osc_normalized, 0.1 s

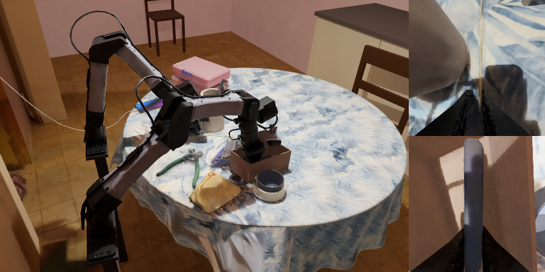R 527 -108 50, 21 0 -98, -4 -100 -1, 19. L 401 171 16, 51 -5 -86, -38 -91 -18, 18. Camera 103 -906 770, 24 79 -57, 96 -29 0

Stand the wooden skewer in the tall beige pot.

[0.000, 0.000, 0.000, 0.000, 0.000, 0.000, 0.70, 0.000, 0.000, 0.000, 0.000, 0.000, 0.000, 0.73]
